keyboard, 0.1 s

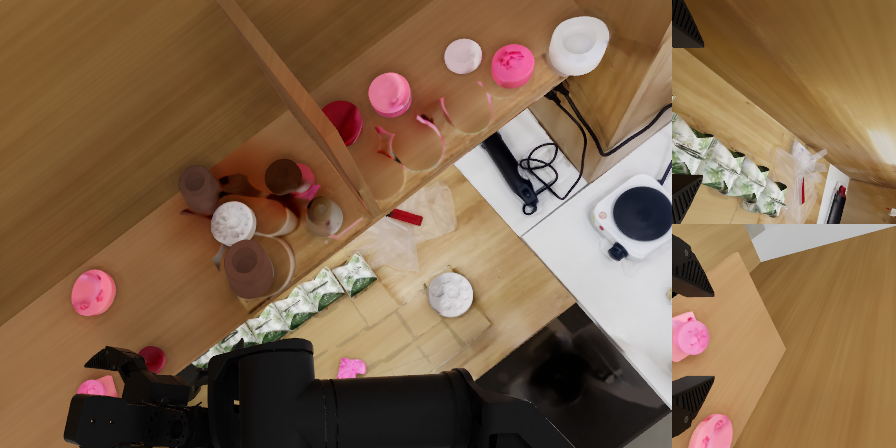R -500 773 -3, -88 46 9, 11 2 99, 74. L -482 1180 136, 36 57 73, 90 0 -44, 108. Camera 1309, -20 94 26, 98 21 0

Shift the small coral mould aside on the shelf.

R> a5 f9 w1 x12
